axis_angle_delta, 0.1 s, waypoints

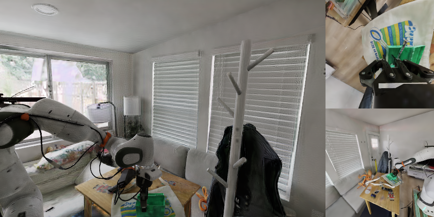R 411 -168 59, 0 -2 -100, 68 74 -1, 26. Camera -48 -728 622, 70 70 -13, 71 -71 3

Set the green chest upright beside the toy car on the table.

position: 0.1 0.1 0.1; rotation: 0.23 -0.71 0.66 0.2; gripper: 2.3
